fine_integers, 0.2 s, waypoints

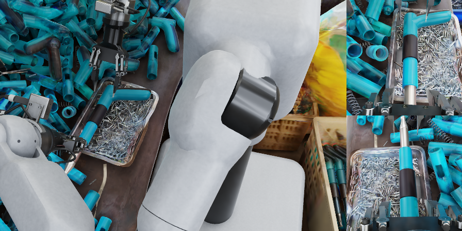R 331 -60 94, 7 62 -78, 99 -11 0, 52. L 351 104 97, -6 -55 -83, -99 10 0, 48. Camera -6 581 992, 13 -55 -82, -97 -23 0
33090,-5977,9450,-19474,-17460,-6785,5218,35064,10388,9712,17762,-19683,5379,4818

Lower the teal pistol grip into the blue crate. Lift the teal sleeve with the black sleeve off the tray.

33243,-5582,7891,-19478,-17461,-6780,5191,34994,9338,8086,17783,-19682,5378,4786
